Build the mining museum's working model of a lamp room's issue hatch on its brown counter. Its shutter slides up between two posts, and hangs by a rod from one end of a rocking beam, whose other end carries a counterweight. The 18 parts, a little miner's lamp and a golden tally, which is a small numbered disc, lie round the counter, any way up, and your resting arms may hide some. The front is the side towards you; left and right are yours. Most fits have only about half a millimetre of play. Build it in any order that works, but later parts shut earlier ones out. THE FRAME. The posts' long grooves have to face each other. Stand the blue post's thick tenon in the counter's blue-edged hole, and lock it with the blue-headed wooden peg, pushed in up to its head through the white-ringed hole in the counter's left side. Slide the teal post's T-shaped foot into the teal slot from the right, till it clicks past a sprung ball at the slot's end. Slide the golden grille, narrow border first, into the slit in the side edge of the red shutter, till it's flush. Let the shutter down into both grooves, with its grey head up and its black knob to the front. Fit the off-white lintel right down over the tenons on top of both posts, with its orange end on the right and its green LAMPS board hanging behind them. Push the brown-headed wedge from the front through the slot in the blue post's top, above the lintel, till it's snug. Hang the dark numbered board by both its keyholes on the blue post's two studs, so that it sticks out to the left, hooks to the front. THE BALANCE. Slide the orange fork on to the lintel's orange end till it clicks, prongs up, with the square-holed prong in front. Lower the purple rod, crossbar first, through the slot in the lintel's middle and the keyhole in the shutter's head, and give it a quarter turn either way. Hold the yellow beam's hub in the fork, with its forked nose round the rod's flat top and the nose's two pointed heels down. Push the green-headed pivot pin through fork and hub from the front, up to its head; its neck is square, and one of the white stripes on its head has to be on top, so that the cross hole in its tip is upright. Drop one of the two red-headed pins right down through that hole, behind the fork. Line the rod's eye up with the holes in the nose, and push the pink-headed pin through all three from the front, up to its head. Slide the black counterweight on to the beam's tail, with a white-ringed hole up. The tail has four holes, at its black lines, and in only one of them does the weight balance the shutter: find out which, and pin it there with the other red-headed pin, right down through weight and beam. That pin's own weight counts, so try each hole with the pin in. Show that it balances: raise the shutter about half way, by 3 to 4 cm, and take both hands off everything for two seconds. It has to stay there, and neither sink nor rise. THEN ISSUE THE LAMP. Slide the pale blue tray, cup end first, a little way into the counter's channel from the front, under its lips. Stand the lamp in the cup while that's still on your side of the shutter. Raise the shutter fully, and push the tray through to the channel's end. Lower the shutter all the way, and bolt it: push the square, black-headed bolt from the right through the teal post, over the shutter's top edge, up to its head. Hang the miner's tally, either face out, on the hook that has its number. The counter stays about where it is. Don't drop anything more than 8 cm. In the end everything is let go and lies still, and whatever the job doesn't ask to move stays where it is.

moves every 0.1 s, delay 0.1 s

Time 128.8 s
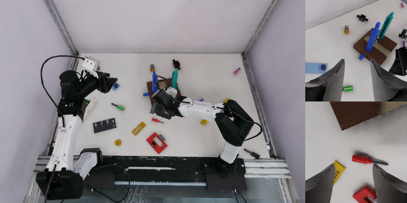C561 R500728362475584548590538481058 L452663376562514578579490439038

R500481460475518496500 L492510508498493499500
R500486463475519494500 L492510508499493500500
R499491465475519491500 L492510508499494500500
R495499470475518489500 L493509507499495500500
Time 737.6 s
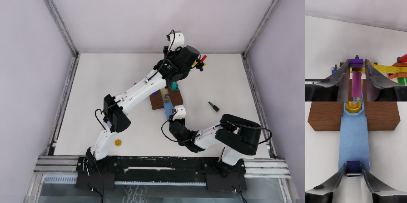C561 R521733358478533592597502523020 L513662405479527594598502521020

R497495505501502502490
R497495507501502502490
R497495509
R497495510
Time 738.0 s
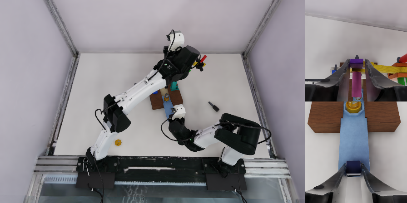C561 R521733359478533592597502522020 L513662405479527594598502522020

R497495510
R497495511
R497495510
R497495510
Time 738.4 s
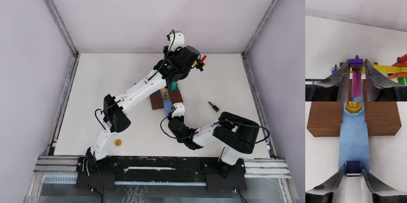C561 R520733362479534592598502522020 L513662405479527594598502522020

R497495510
R498495510
R497495511
R497495511
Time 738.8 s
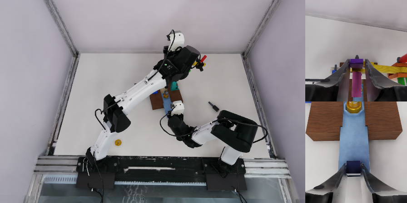C561 R520733364479534592598502522020 L513662405479527594598502522020

R497495510
R497495510
R497495511
R497495511
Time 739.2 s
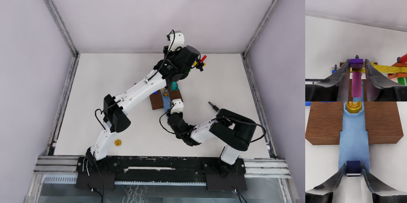C561 R519733367479534592598502522020 L513662405479527594598502522020

R497495511
R498495511
R498495510
R497495511
